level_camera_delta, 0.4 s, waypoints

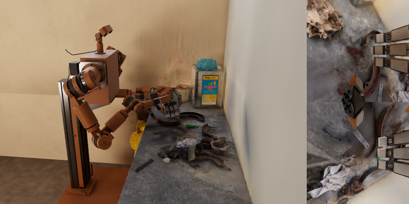R 57 753 1739, 8 96 -26, -100 6 -7, 73, tips -132 -44 139, -175 -128 132, -152 -157 129, -126 -181 117. L 99 784 1971, 3 99 10, 98 -5 19, 67, tips -132 55 132, -159 130 128, -135 158 127, -110 183 115. Camera 871, 0 34 94, 100 0 0

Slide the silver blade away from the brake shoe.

R500504510498498499499t500500500i501501500m500500500r500500500 L498500504499496500499t500500500i500500500m499501500r500500500
